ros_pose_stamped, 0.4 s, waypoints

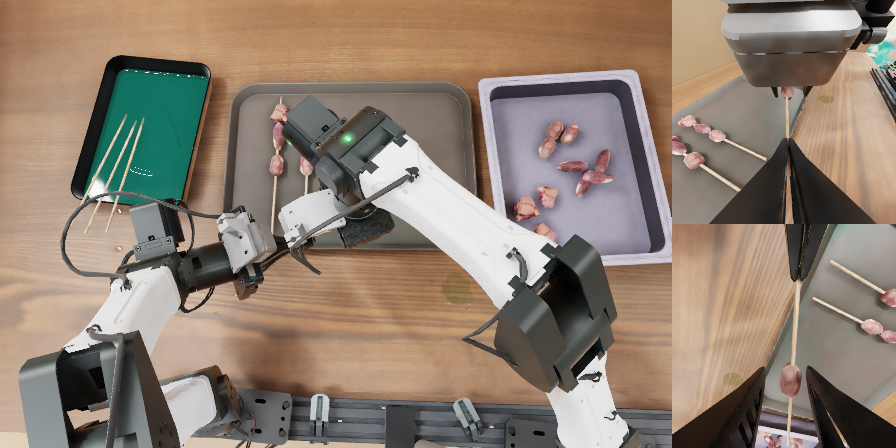R 273 85 113, -3 4 -100, 87 49 0, 42. L 236 172 101, 43 -84 -34, -89 -46 0, 3. Camera 32 53 880, 29 7 -95, 11 -99 -4
right_pose: {position: {x: 0.2734, y: 0.0854, z: 0.1133}, orientation: {x: -0.507, y: -0.862, z: -0.011, w: 0.022}}
right_gripper: {position: 0.0422}
left_pose: {position: {x: 0.2359, y: 0.1717, z: 0.1014}, orientation: {x: 0.699, y: -0.425, z: 0.491, w: 0.300}}
left_gripper: {position: 0.0027}

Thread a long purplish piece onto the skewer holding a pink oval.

right_pose: {position: {x: 0.2856, y: 0.0663, z: 0.1291}, orientation: {x: -0.508, y: -0.861, z: -0.008, w: 0.009}}
right_gripper: {position: 0.0425}
left_pose: {position: {x: 0.2359, y: 0.1717, z: 0.1015}, orientation: {x: 0.698, y: -0.425, z: 0.492, w: 0.300}}
left_gripper: {position: 0.0000}
